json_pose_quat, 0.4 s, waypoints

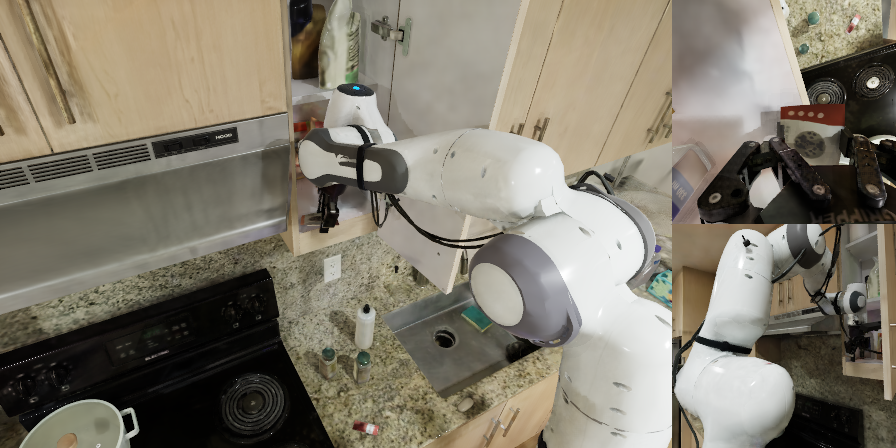R 668 138 675, 19 14 -97, -96 22 -16, 57. Camera -85 388 1282, 74 -28 -61, -34 -94 1
{"arm": {"position": [0.668, 0.138, 0.675], "rotation": [0.117, -0.626, 0.771, -0.005], "gripper": 0.057}}

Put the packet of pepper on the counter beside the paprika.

{"arm": {"position": [0.598, 0.128, 0.680], "rotation": [0.108, -0.544, 0.832, -0.017], "gripper": 0.017}}
